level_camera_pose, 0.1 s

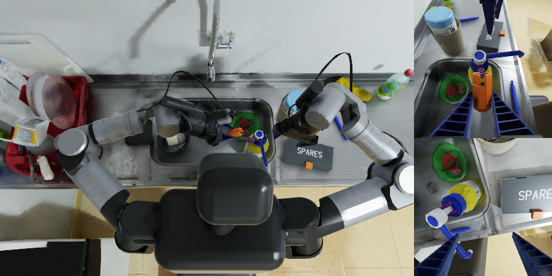R 286 924 313, -10 99 5, 95 11 -28, 85. L 91 914 339, 81 59 2, 3 0 -100, 28. Camera 1218, 0 94 33, 100 0 0
R572731328490599505595511472085 L523728335581559502503500400028

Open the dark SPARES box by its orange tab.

R572732328490599505595511472086 L523728335581559502503500400000
